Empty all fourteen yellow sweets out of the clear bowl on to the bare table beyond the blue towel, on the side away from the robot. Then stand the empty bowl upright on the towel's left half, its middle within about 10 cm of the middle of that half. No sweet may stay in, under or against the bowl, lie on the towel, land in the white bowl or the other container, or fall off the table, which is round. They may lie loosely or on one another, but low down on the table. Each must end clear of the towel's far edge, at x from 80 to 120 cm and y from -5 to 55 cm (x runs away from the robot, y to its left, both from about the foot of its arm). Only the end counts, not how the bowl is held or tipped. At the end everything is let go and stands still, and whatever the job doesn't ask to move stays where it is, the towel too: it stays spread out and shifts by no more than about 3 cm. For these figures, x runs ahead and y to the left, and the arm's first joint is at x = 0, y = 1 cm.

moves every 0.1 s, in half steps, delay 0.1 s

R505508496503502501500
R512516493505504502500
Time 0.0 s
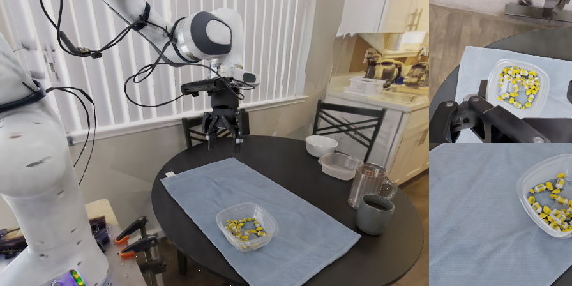C524 R504572390498595468432522570088e416462346

R527534486513508506494
R542550480520512507494
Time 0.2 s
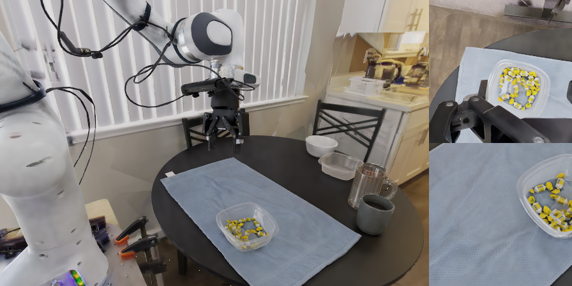C524 R505574389497595468433522571086e417462346

R560572471528516513489
R572588464534520517494
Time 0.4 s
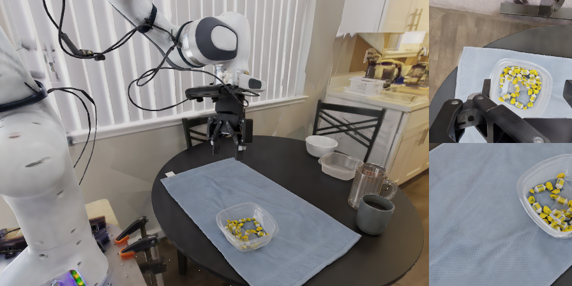C524 R508578387494596474436516575080e421463347

R583602460539522519488
R591608459541522519493
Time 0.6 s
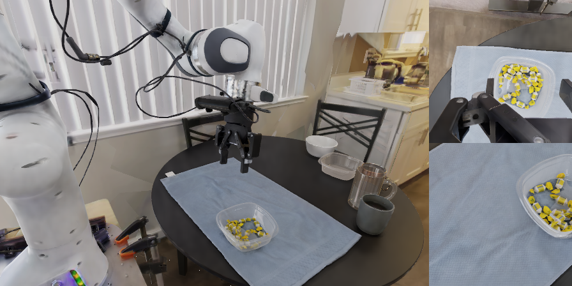C524 R513585383487598483440506580075e426463348

R597608461541522517486
R602606464541522517492
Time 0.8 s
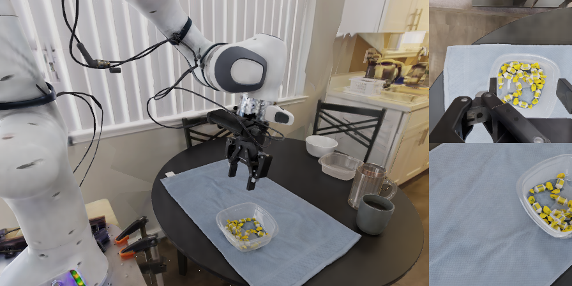C524 R518593379482598495445494583068e434464350

R595606475535520514489
R591606481530518512500
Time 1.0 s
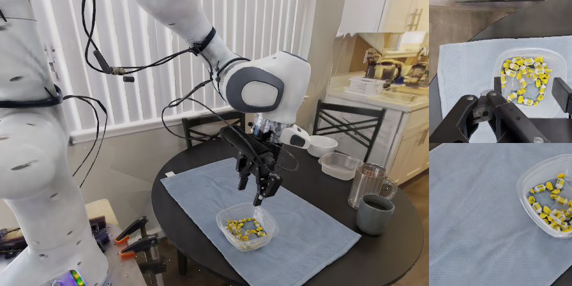C524 R523600376477597506451483586060e443467352

R575604495523512509495
R562602506519508506500
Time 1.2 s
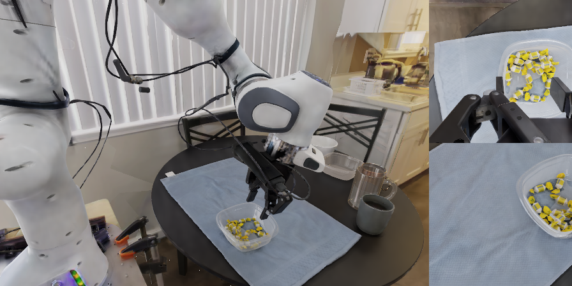C524 R527608374474596513456476587056e451470354

R546588515511504502500
R534574521508502499500
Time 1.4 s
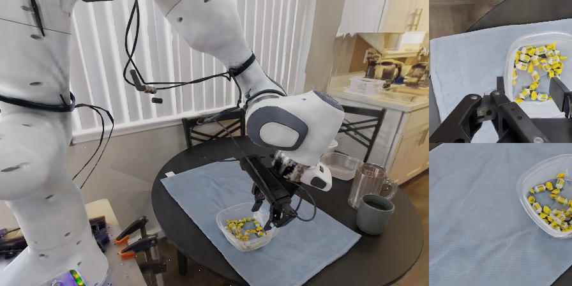C524 R530615374472595516458473587055e458474356

R526552522506500498500
R521536522506500498500
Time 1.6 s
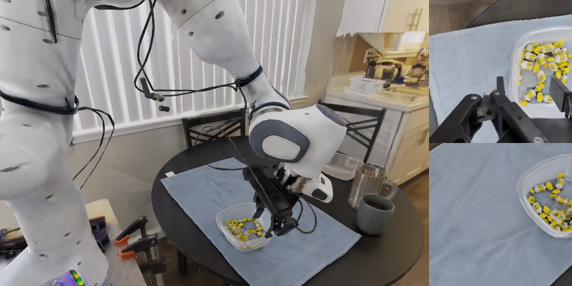C524 R530621375472594517458472587055e462476357

R521518516505500496500
R521508511505500496500
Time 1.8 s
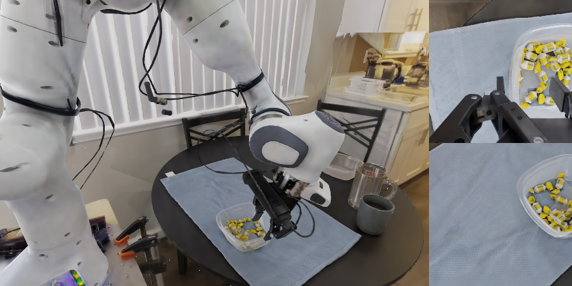C524 R530623376471594517459472587055e463478358

R523502509505500496500
R520500507505500496500
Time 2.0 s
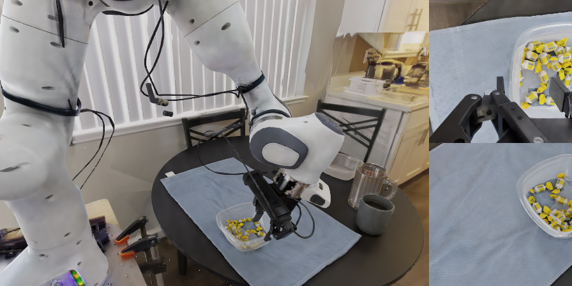C524 R530623376471594517458472587055e464478358

R520500507505500496500
R518500508505500496500
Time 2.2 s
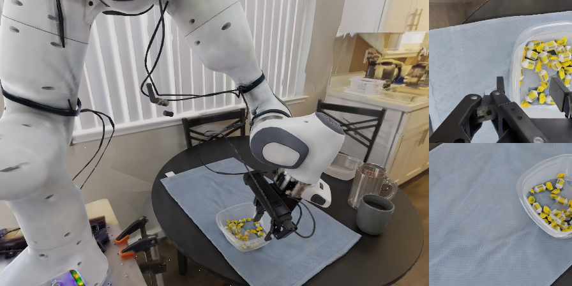C524 R531623377472594517458472586055e464478358

R515502505505500496500
R510502505
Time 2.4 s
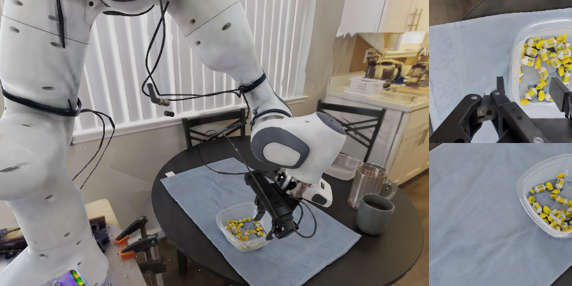C524 R532623377472594518458471586055e464478358

R505502502
hold
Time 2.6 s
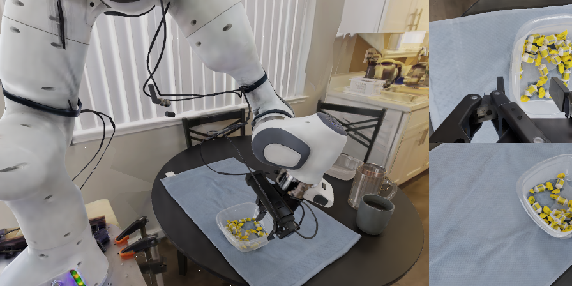C524 R533623377473594519458471586055e465478358

hold
hold
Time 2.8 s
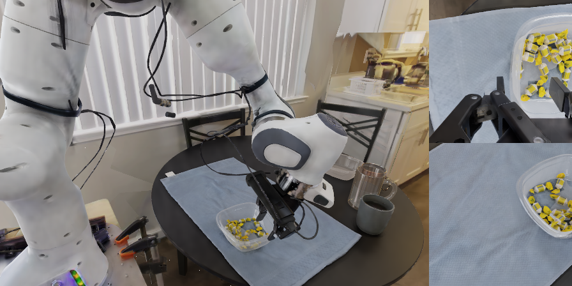C524 R533623377473594519458471586055e465479358

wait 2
R499504498
R497510499
R497526499
R496540500500498500500
R494554500
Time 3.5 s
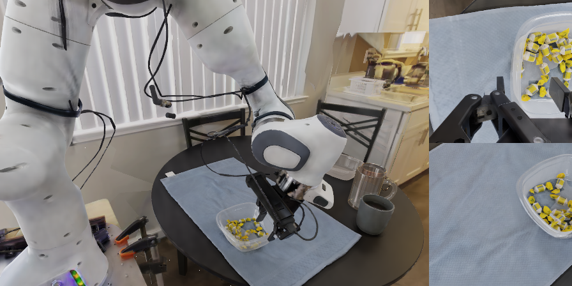C524 R533625377473594519458471586055e466480359

R493560503
R494558507498498501494
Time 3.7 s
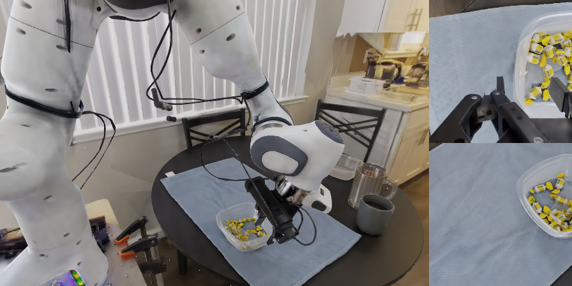C524 R532629378473594519457471586055e468481359

R497550508498498501494
R501536508500498500495
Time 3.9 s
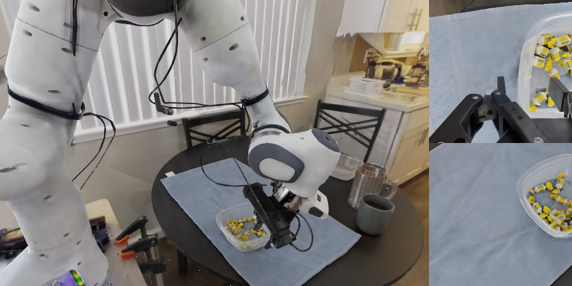C524 R531634378473595518457471586049e470483360

R502524506
R503512503500500500488
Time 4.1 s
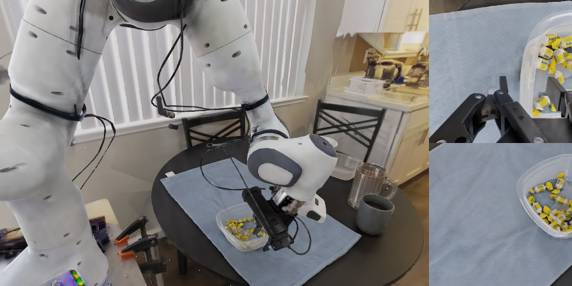C524 R531636379473594518457471585049e472485361

R503504501500500500488
R503500501500500500488
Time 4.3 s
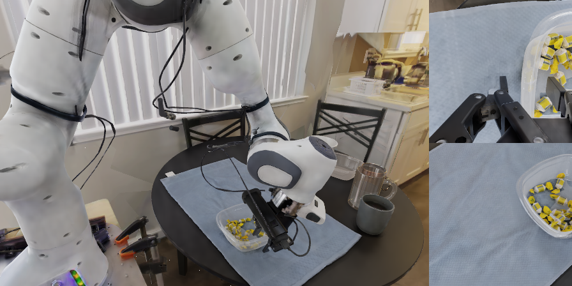C524 R531637379473594518457471585039e472485361

hold
hold
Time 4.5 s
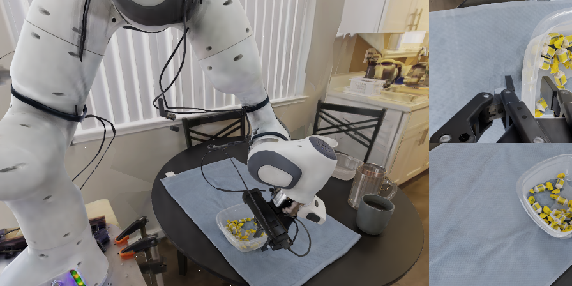C524 R532637379473595518457471585036e472485361

hold
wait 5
R500500500500500500464
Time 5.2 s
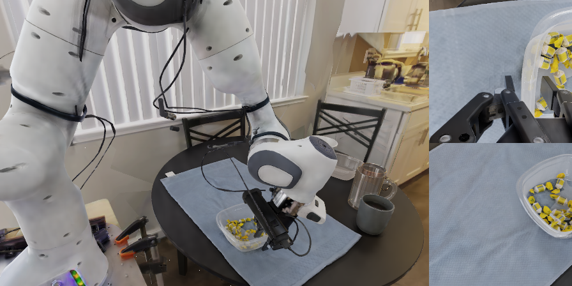C524 R532637379473595518457471585036e472485361

R500500500500500500464
R500500500500500500468
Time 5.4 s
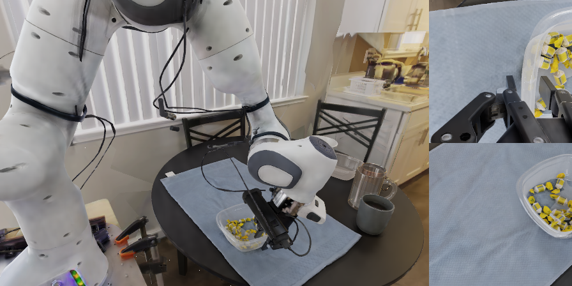C524 R532637379473595518457471585023e472485361

R500500500500500500478
R500500500500500500484
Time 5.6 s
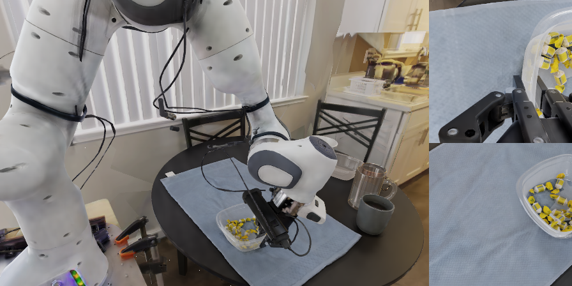C524 R532637379473595518457471585017e472485361

R500500500500500500484
R500500500500500500484
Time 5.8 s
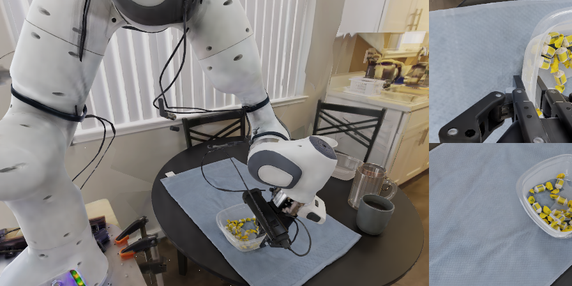C524 R532637379473595518457471585017e472485361

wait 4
R503490501
R505480502
R508460505
R509440507
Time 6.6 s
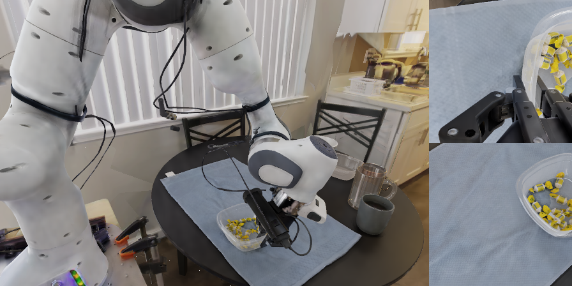C524 R533636379474595519456471585017e472485361

R505432507
R500430504
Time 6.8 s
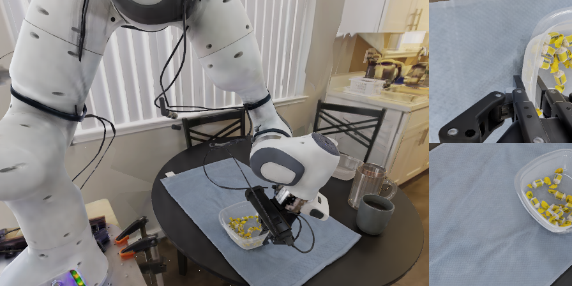C524 R535633381474595520456471585017e471484360

R493446498
R488462492495500504490
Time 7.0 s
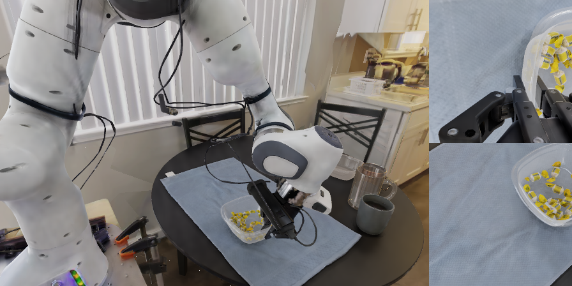C524 R536629382475595521456470585017e469483360

R485476489495498504490
R484482485493498505490
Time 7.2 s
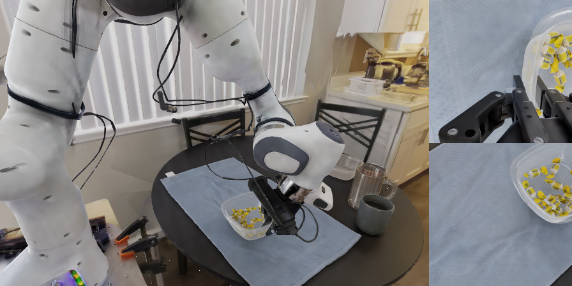C524 R536628382475595521456470585017e469482360

R482484486493498505490
R482484486493498505490
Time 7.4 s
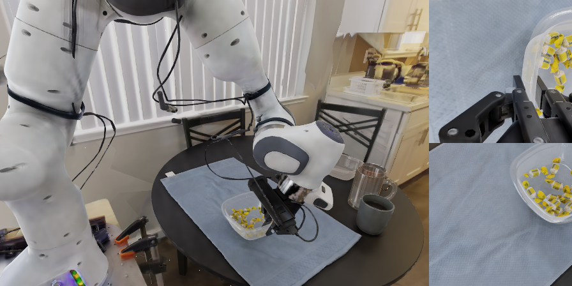C524 R536628382474595520456470585017e469482360

R486484490
R489486493
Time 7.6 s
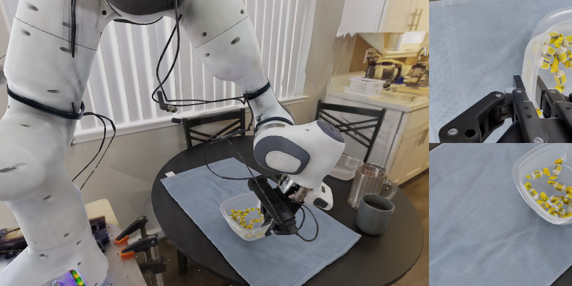C524 R535627381473594519456471585017e468481360

R490492497
R493498498
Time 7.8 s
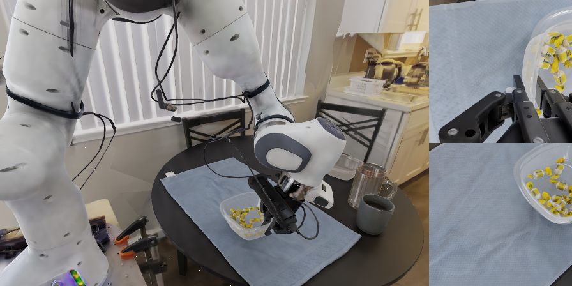C524 R535626380473595518456471585017e467481360

R494502500
hold
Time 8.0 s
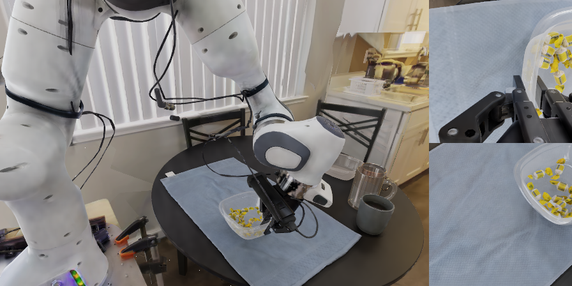C524 R534626380473595518456471585017e467481360

hold
hold
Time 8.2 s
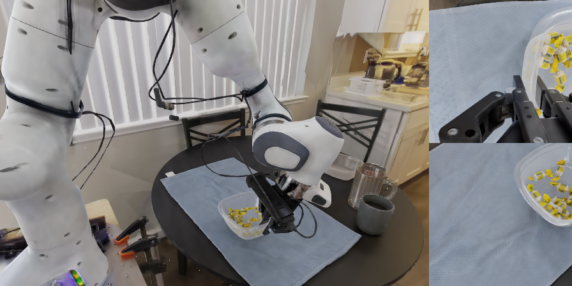C524 R533626380472594518456471585017e467480360

R504502499
R504500500
R504500500
R504502500
R504500500
R504500500
R504500500
R504502500
R504502500
hold
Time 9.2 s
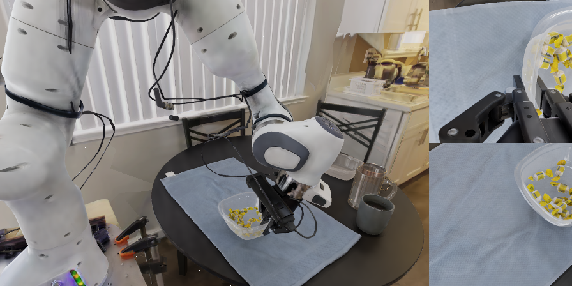C524 R534626380473595518456471585017e467480360

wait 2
R509500512501502497490
R515498522
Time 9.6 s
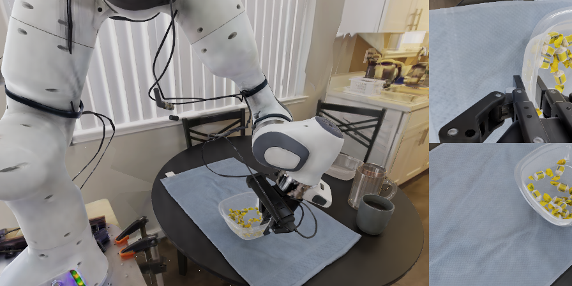C524 R534626380473595518456472585017e467480360

R529492549499502492490
R542490572498504488490
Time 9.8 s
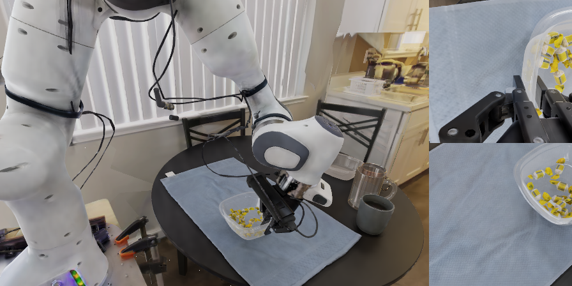C524 R535626381475595518456473585017e467480360

R540490571498504490490
R542492576498504488490
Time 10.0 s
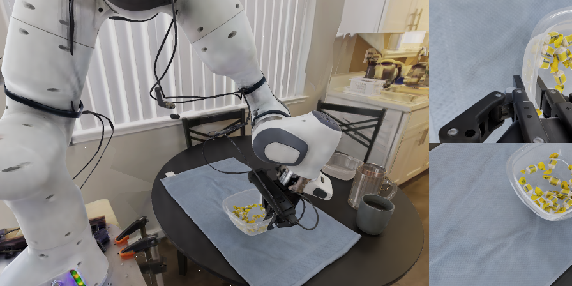C524 R538624387479596517455475586017e466480362

R545494575498504488490
R553494578497504486490
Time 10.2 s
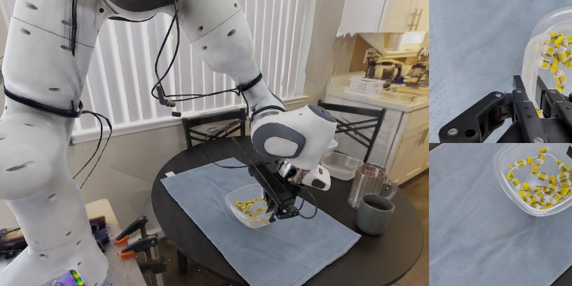C524 R541623392482597517455477586017e466481364

R545500562498504490490
R546504566496504489490
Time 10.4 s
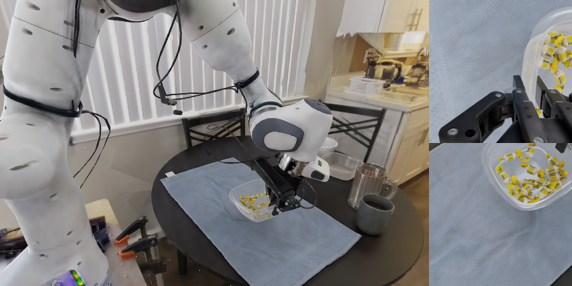C524 R544621398486598517455479587017e465481365

R551504568496504489490
R557504577495504487490
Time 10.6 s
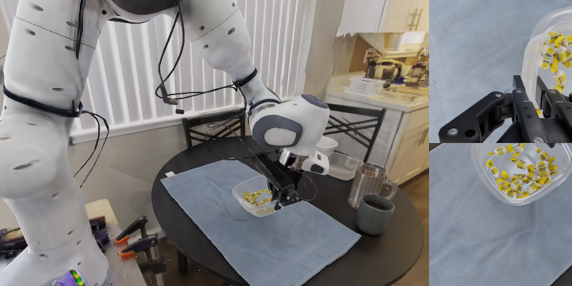C524 R547620402489598516455481587017e465482367

R546506566496504491490
R549506567496504489490
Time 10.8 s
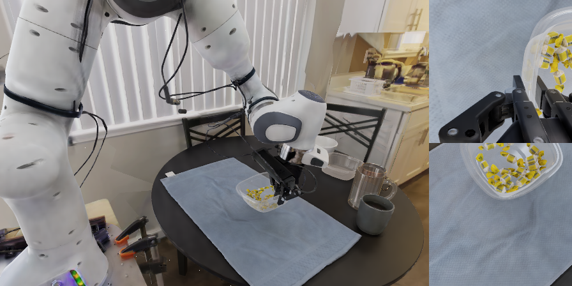C524 R550619408493599515455483588017e466483369

R552506570498504488490
R559504578497504486490
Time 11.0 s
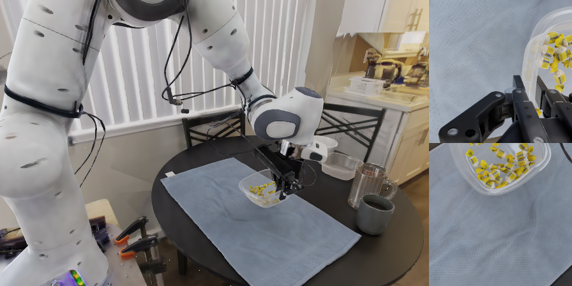C524 R553618412496599515455485588017e466484371

R549506563496504491490
R551508566496504489490
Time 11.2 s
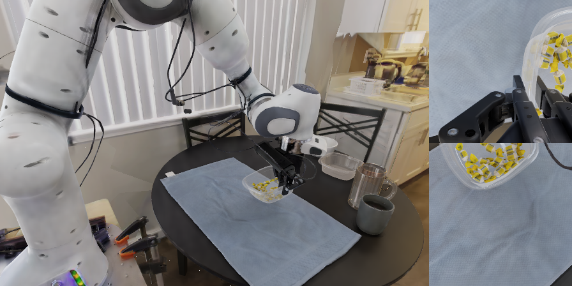C524 R556617418499599515455487589017e467485373

R555508567495504487490
R563506575494504485490
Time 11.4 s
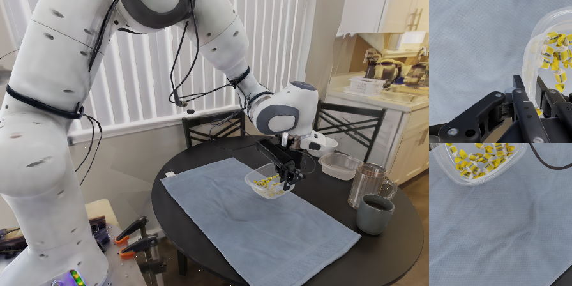C524 R559617423503599514456489589017e467486375

R552510559496504489490
R554510563496504489490
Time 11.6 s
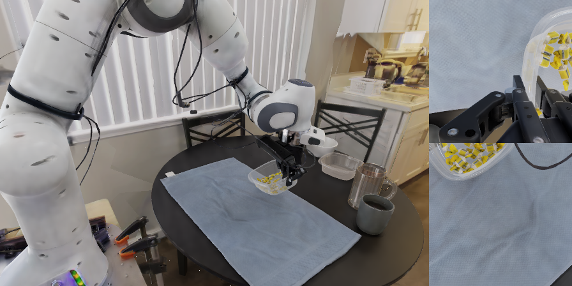C524 R562616428506599513456491589017e467488378

R559512565495504487490
R567510575494504485490
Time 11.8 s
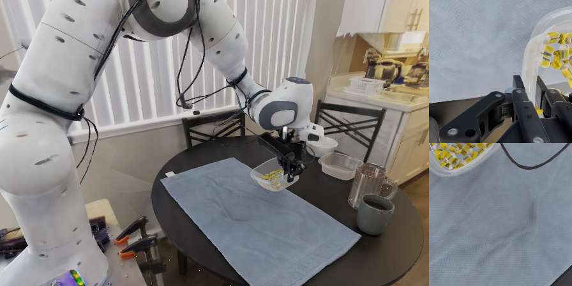C524 R565615432509599513456492590017e468490380

R556512562495504487490
R557514566495504487490
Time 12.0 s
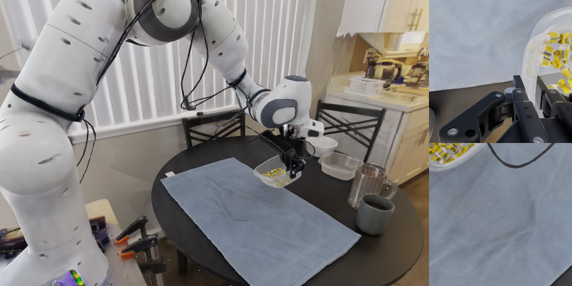C524 R568614438513598512457495590017e468493383

R560514569494504485490
R567512575494506483490
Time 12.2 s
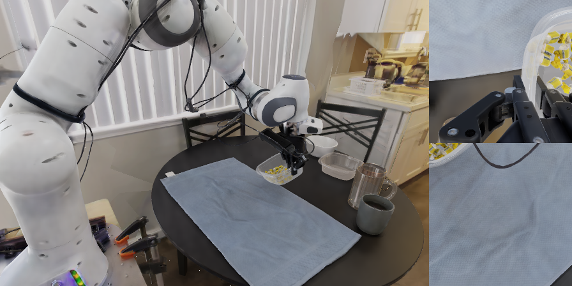C524 R571614442516598511457497590017e469495386

R556514562495504487490
R557514566495504487490
